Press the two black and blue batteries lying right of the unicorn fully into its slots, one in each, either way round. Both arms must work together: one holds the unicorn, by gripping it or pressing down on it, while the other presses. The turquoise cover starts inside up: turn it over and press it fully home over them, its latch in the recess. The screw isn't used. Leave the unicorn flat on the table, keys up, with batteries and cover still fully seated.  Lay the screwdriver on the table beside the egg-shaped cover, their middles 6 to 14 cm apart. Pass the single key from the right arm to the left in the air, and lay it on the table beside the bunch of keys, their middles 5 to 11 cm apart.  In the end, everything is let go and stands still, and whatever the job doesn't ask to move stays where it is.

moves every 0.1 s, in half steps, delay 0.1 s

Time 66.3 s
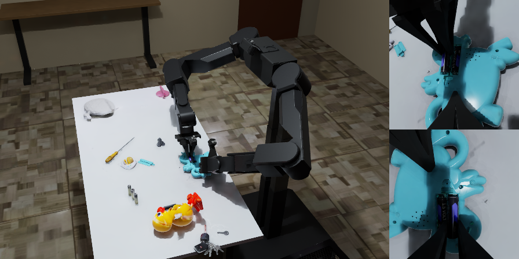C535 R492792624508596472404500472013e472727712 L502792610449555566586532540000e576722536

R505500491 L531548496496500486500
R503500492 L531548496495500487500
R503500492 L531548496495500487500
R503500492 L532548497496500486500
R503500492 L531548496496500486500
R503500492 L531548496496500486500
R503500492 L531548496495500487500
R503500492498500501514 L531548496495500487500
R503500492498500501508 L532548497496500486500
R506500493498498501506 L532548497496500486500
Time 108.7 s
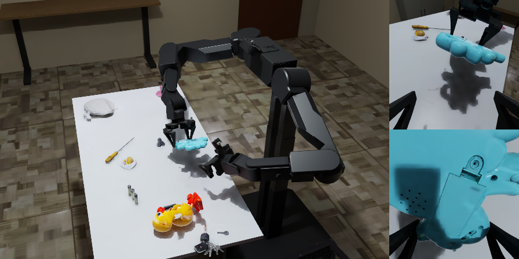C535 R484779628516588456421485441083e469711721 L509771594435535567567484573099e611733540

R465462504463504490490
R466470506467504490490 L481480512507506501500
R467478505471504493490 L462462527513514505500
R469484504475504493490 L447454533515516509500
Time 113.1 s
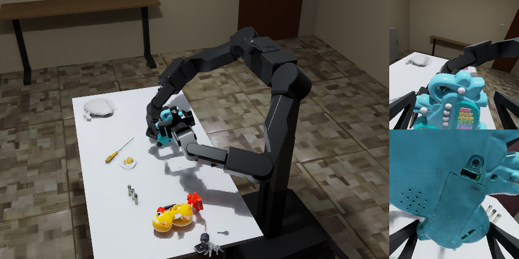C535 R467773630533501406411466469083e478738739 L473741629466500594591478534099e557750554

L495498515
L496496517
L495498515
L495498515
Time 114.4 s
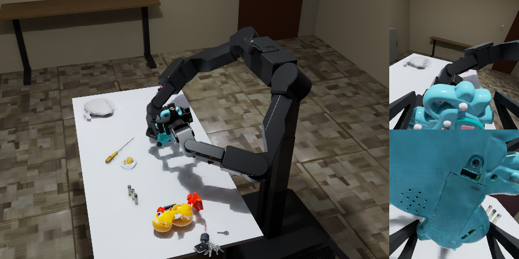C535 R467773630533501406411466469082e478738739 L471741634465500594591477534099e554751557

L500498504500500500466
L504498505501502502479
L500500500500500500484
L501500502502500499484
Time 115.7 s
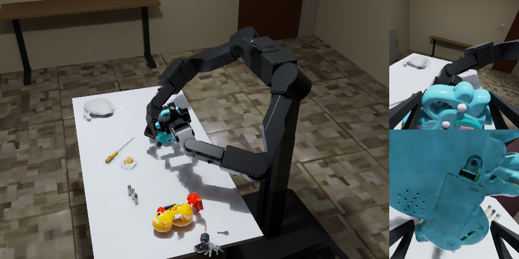C535 R466773630533500405411466469098e478738739 L471741635465500594591478534082e554752558

hold
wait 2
R490500528
R480498556
R471502571
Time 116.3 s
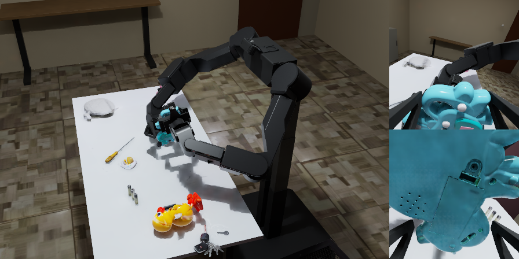C535 R467772632534498406411467469099e478738740 L471741636465500594591478534082e554752557

R467506571 L505502472497500497490
R474502557 L511506443492500497490
R483502531 L496512445476496490490
R485502515 L479510461465492484490
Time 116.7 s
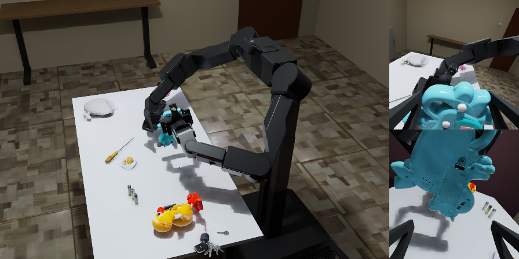C535 R463773643534498406411467469099e479735746 L473742631466504594591477534082e555749555

R490502507 L476496484462498488490
R493500505 L481498491463502490490
R493500505 L482504493465502489490
R493500505 L477510486464500487490
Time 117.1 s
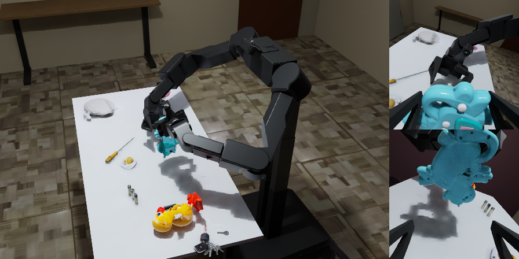C535 R462773644533499406411467469099e479735747 L468744627466532588588477542082e552740551

R493500505 L476518484463498485490
R495502504 L472518486463498485490
R497502503 L474526485463498485490
L470528491464498487490
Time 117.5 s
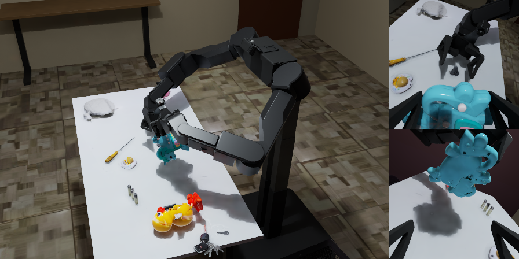C535 R462773644533499406411466469099e479734747 L465749623470558576585480549082e546731551

L473536494464500487490
L473540492465500484490
L471548488465498484490
L469552487463496485490
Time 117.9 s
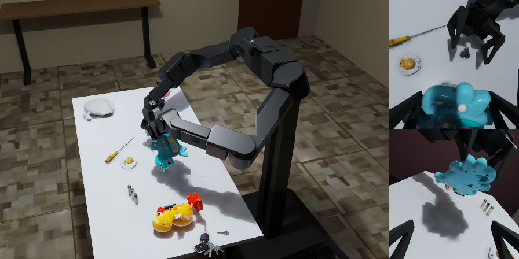C535 R462773644533500406411466469099e479734747 L461757620477578559583484554082e539726554

L473558488463498485490
L471560488463498485490
L471564488463498485490e446464542
L472568486463498485490e443462546
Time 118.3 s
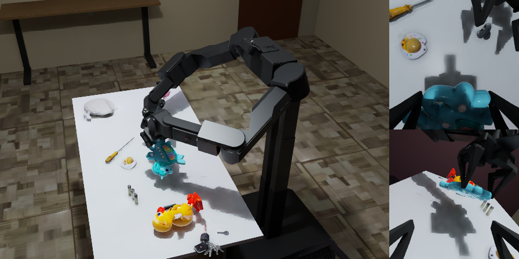C535 R462773644533500406411466469099e479734747 L457770618485592537581490558082e531724560

L480540483474498489490
L481542486476496490490
L479556481469496489490
L481548491476498489490e459478546
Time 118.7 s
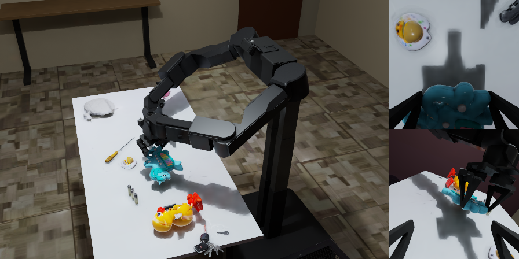C535 R462773644533500406411466469099e479734747 L453781615492598518579495561082e523720567

L485542495481498491490e462476544
L483534481478498494490
L482536479481496495490
L489532489485498495490
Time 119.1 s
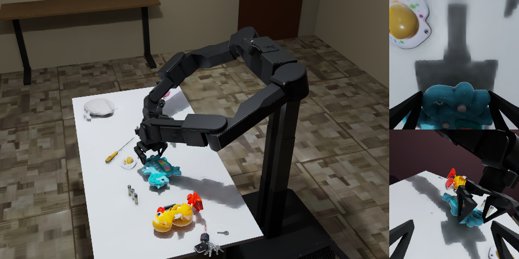C535 R462773644533500406411466469099e479734747 L451790614498600506579498562082e517718575

L496528495490500496490
L498526496e486492519
L500526496e489492515
L501520491
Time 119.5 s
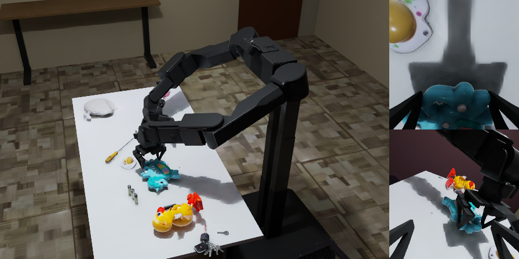C535 R462773644533500406411466469099e479734747 L451795614500600502579499562082e515719579

L491504493
L491506495
L494510496
L497512497
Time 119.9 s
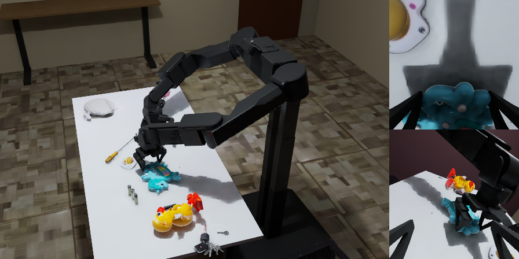C535 R462773644533500406411466469099e479734747 L450797614500600501579500562082e514719580

L499510498
L501510497
L502508499
L502508499
L502508499
L502508499
L502508499
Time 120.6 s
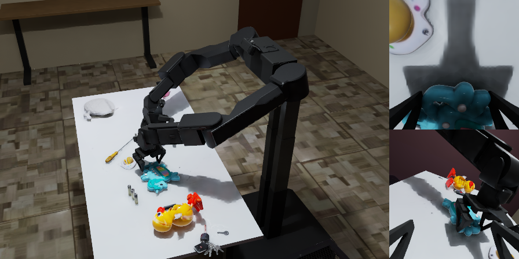C535 R462773644533500406411466469099e479734747 L450797613499600500578500562082e514719581

L504508498
L504508498
L504508498500500500519
L504508498500500500519
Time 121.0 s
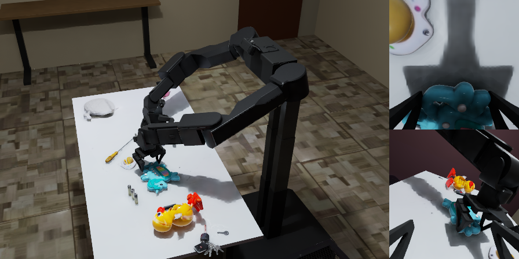C535 R462773644533500406411466469099e479734747 L449798614499600500578500562083e513719581

L506506498499500498515
hold
L497496499
L497496499
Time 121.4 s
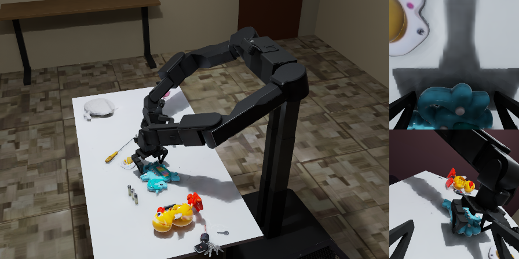C535 R462773644533500406411466469099e479734747 L450799614500600500579500562098e513719581

L497496497
L496478495
L495458493
L493440499
L491430499
L494414496
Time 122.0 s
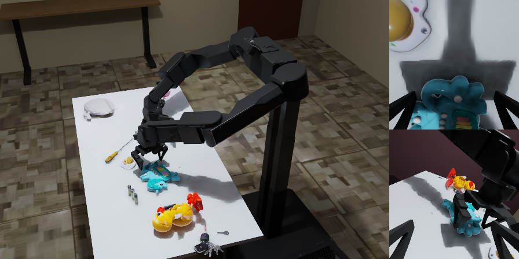C535 R462773644533500406411466469099e479734747 L450793614501600499579500562098e513716580

L498404496e505430476
L495430498e503444486
L496466491495504504500
L507502495
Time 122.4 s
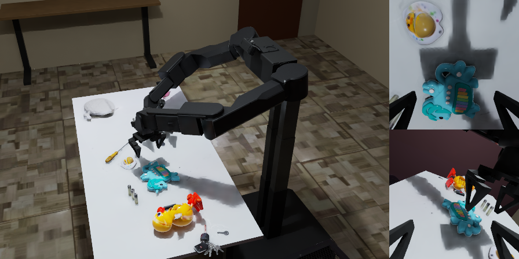C535 R462773644533500406411466469099e479734747 L449778614499600500578500562098e514707578

L509508496
L507506495
L505504496
L505504496
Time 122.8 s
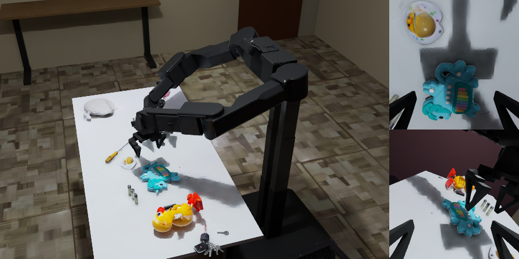C535 R462773644533500406411466469099e479734747 L449778614499600500579500562098e514707577

L504502498
hold
hold
hold
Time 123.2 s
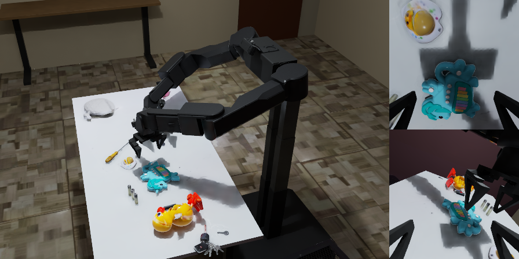C535 R462773644533500406411466469099e479734747 L449779614500600501579500562098e514707577

hold
hold
hold
hold
